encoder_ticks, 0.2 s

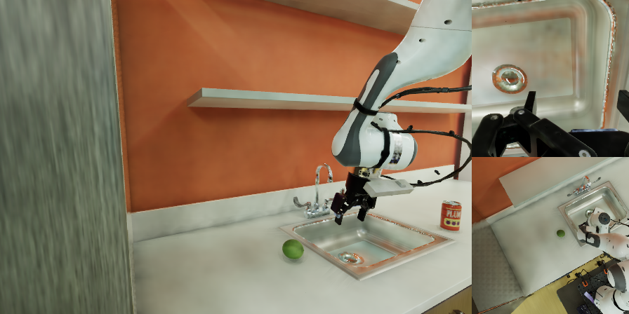R joints -3 9 -9 -145 18 167 -26, 502 -120 95, 23 -1 -97, 8 100 1, 83. Camera -12 489 396, 91 -40 -12, -40 -92 -2
2012,2153,1947,397,2251,3952,1749,83

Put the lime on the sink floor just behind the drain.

2081,2135,1938,363,2189,3994,1859,83
